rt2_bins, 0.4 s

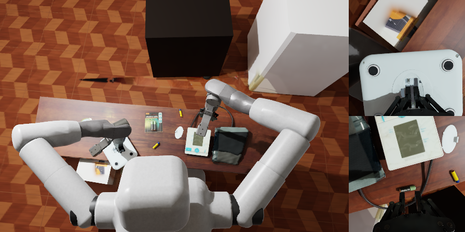R 387 -185 124, -8 2 -100, 34 94 0, 18. L 260 259 43, -17 25 -95, 83 55 0, 6. Camera 48 -38 1214, 31 1 -95, -1 -100 -1

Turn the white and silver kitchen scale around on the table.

0 128 128 128 128 128 128 190 125 128 126 128 127 107 195
